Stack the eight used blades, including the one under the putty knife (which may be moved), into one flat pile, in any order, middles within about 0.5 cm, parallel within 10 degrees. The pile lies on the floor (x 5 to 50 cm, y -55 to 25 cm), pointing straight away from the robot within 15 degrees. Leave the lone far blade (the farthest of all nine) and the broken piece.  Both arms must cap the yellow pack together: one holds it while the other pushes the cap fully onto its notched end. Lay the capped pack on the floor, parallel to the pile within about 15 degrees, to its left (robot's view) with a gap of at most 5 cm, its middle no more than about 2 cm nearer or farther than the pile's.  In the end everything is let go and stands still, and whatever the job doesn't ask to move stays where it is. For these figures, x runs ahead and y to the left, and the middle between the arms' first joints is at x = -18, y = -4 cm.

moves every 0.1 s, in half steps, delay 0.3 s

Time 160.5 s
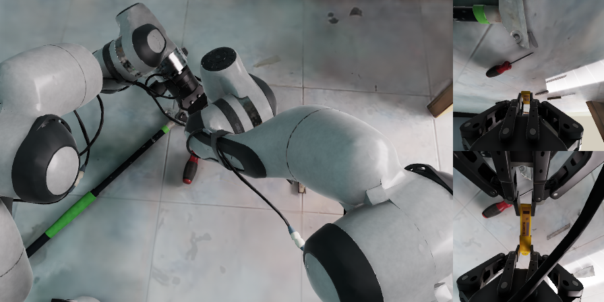C569 R511747347513598488567500574027e550615267 L495745362551570451568502573022e422633302

L495498498
L495498498
L495498498
R499498503 L495498498
R494498505 L495498498
R486494513 L495498498
R478490519 L495498498
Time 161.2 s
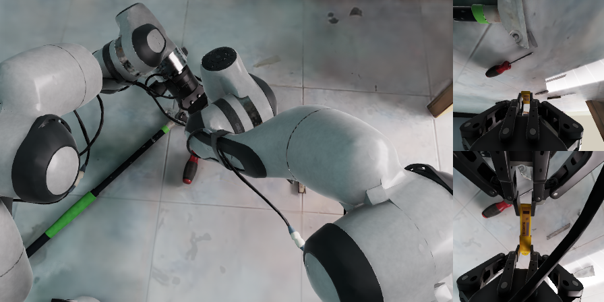C569 R511747347513598488568500574027e550615267 L495745362552570451568501573022e422633302

R468486526 L498498496
R461482534 L501500493
R455480540 L505500491
R446476546 L508502489
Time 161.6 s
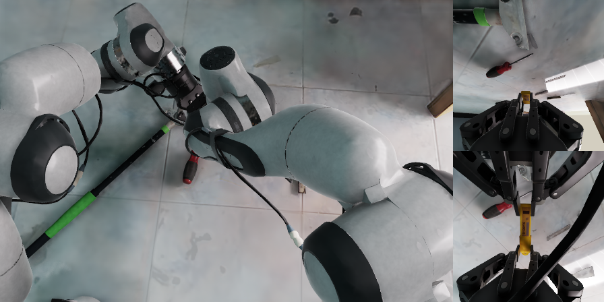C569 R510747348513598488567500574027e550616268 L494745363552570451568501573022e422633302

R440476551507500505490 L510504489
R437476553511500510490 L511506486
R441480548516500515490 L516506483
R448482545518500520490 L520506482
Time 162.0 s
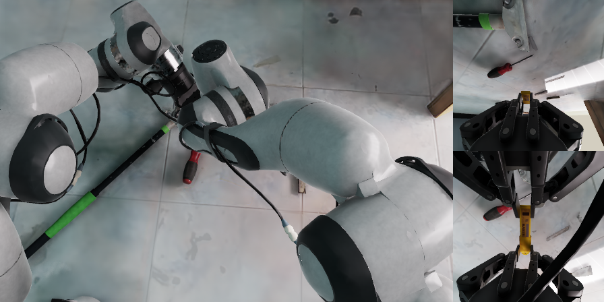C569 R508746350515598485568501574027e549618270 L492744364552570452567500574022e421632301

R456482537513500514490 L521506479497506499490
R462480532508500507490 L525508477497506499490
R472484520505500506490 L525506474497506499490
R480488514504500505490 L525506474497506499490
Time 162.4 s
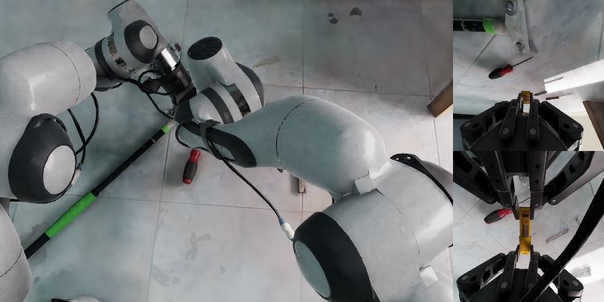C569 R507746351515598486567500574027e548619271 L491744365552571453567500574022e421632301

R486490509504500505490 L524508475497506499490
R489492505504500505490 L525508477497506499490
R492494502504500505490 L523508478497506499490
R496494500504500505490 L521508479
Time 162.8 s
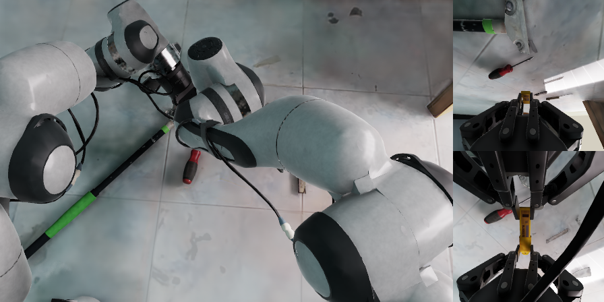C569 R507746351515598486568500574027e548619271 L491744365552571453567500574022e421632301

R498496496504500505490 L519508480
R500496496505500506490 L517508481
R502496495507500505490 L516506483
R500494496507500505490 L515506486
